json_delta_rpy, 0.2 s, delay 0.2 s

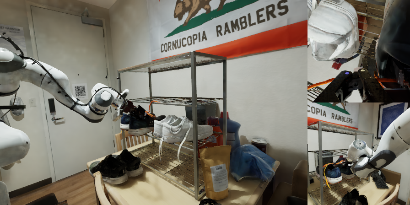R 683 44 318, 71 -40 -58, 17 90 -40, 42. Camera 110 -657 514, 67 73 -12, 73 -68 -6

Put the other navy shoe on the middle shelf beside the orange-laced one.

{"arm": {"position": {"x": -26.1, "y": 11.6, "z": 17.5}, "rotation": {"roll": 0.5, "pitch": 1.4, "yaw": -0.2}}}
